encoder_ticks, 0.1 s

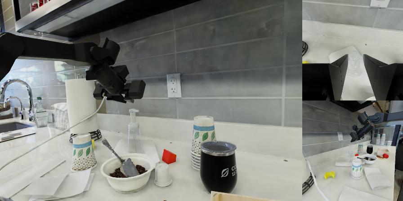R joints 21 111 114 -39 0 0, 513 202 225, 74 30 -60, 37 -93 0, 29. Camera 123 -326 284, 69 72 -10, 72 -70 -6
2291,3316,3343,1605,2043,2045,29

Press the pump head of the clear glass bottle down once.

2291,3345,3369,1607,2043,2045,0
